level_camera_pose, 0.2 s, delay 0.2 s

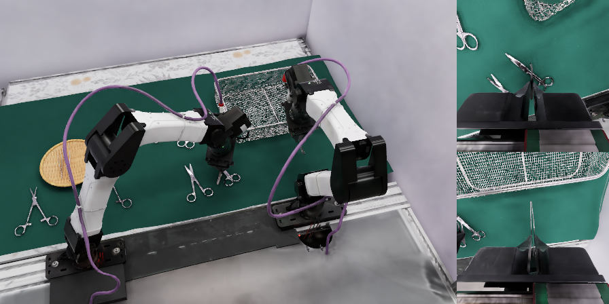R 199 895 765, 3 91 42, 99 -9 13, 7. L -20 970 714, 9 90 42, 98 -1 -21, 7. Camera 1008, 0 78 62, 100 0 0
R550724441503591542599491513007 L495743429509590542598499479007

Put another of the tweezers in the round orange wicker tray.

R550724441503591542599491513000 L481733433511588547599494488000
